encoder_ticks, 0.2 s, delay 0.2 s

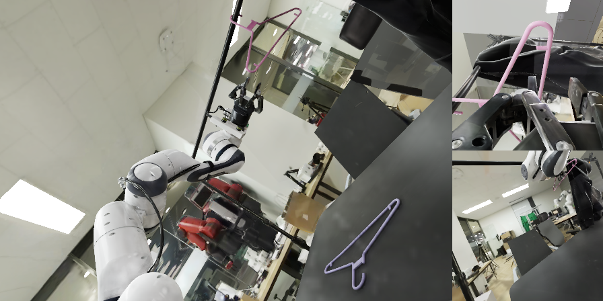R joints 20 39 -10 -68 -82 84 14, 739 -110 559, 7 -100 0, -2 -1 -100, 40. Camera -60 -582 365, 68 71 17, 47 -24 -85
2271,2491,1937,1278,1116,3008,2212,40

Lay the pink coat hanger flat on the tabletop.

2232,2468,1921,1239,1111,3066,2225,40
